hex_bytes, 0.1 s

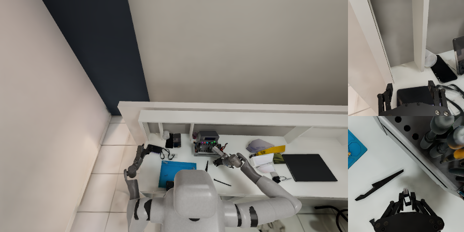R 341 1161 411, -30 91 30, 71 1 70, 15. L -245 1072 520, 27 28 92, 96 3 -29, 72. Camera 1228, -1 78 62, 100 1 0

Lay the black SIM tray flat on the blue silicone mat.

8B46D587680C8127EFFFF800800800800800800000
